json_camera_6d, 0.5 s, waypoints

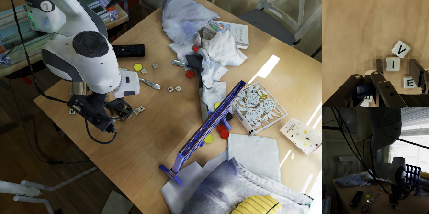R -151 27 728, -3 46 89, -82 -52 24, 43. Camera 676, 2 -46 -89
{"arm": {"position": [-0.151, 0.027, 0.728], "rotation": [-0.573, 0.721, -0.389, -0.819, -0.519, 0.244], "gripper": 0.043}}

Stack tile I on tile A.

{"arm": {"position": [-0.151, 0.029, 0.729], "rotation": [-0.575, 0.720, -0.389, -0.818, -0.520, 0.247], "gripper": 0.042}}
